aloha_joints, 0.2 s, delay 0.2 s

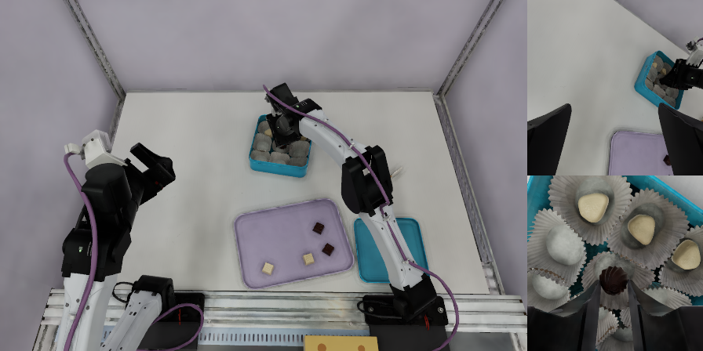R joints 32 147 134 -49 6 9, 495 -2 47, 45 19 -87, 37 -93 -1, 27. L joints -7 37 58 -43 -12 -34, 231 290 311, 92 10 -37, 27 -85 46, 86. Camera -160 18 965, 50 3 -86, 2 -100 -3
[-0.114, 0.645, 1.010, -0.758, -0.211, -0.598, 1.00, 0.558, 2.571, 2.334, -0.847, 0.103, 0.160, 0.31]

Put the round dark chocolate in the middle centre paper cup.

[-0.114, 0.645, 1.010, -0.758, -0.211, -0.598, 1.00, 0.557, 2.582, 2.351, -0.853, 0.101, 0.160, 0.16]
